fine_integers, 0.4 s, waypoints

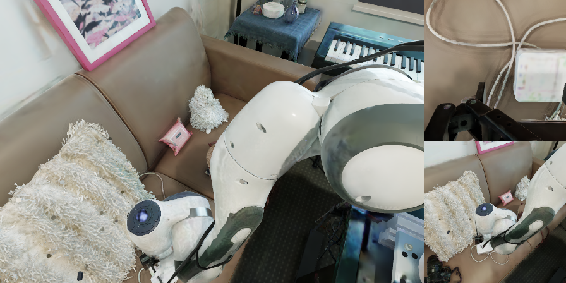R 592 203 72, -1 0 -100, 46 89 0, 88. Camera 405 269 862, 29 -52 -80, -88 -48 0
59236,20336,7236,-7452,-30408,-22,8799

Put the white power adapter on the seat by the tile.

60295,24124,3447,-7803,-30430,-40,8839
